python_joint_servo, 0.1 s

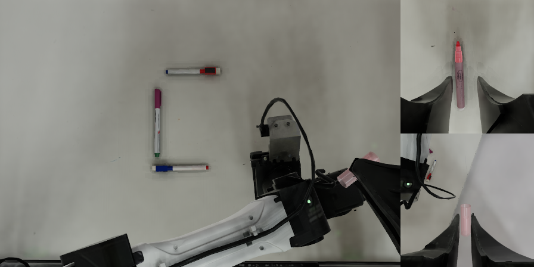R joints 13 58 91 -79 -47 -111, 183 -164 395, 32 82 -47, 41 33 85, 12. L joints -71 139 117 -62 -27 -77, 203 -145 32, 47 3 -88, 13 -99 3, 28. Camera 163 -14 736, 18 0 -98, 1 -100 0
right.servo_j([0.219, 1.014, 1.594, -1.382, -0.828, -1.936])
right.gripper.move(0.012)
left.servo_j([-1.247, 2.425, 2.049, -1.077, -0.466, -1.339])
left.gripper.move(0.028)

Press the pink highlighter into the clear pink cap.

right.gripper.move(0.000)
left.servo_j([-1.249, 2.445, 2.023, -1.067, -0.472, -1.349])
